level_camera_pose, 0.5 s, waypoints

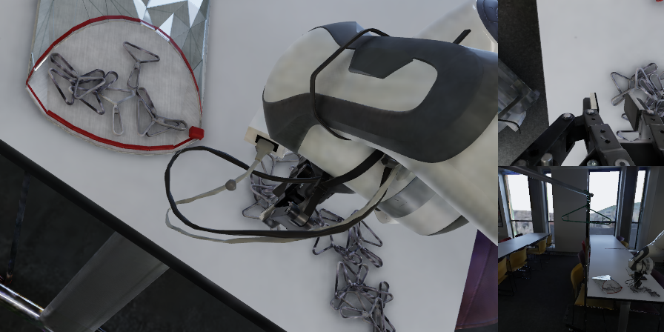R 370 622 365, 0 100 2, 43 -2 90, 34. Camera 696, 41 76 50, 88 -47 0
R593655341500600502543498590034

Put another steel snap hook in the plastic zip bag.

R613654334500600501530499595034
